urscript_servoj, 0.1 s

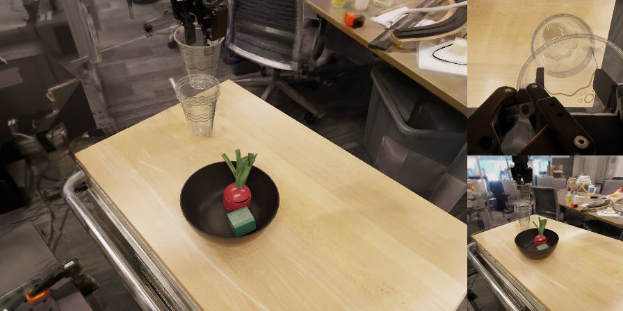R joints 10 10 6 -100 1 110 14, 591 172 217, 0 4 -100, -2 100 4, 54. Camera 211 -345 542, 48 53 -70, 74 -67 0
servoj([0.1741, 0.1711, 0.1009, -1.7369, 0.0226, 1.9253, 0.2461])
rq_move(99)

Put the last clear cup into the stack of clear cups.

servoj([0.1999, 0.1672, 0.1075, -1.7191, -0.0204, 1.8852, 0.3188])
rq_move(98)
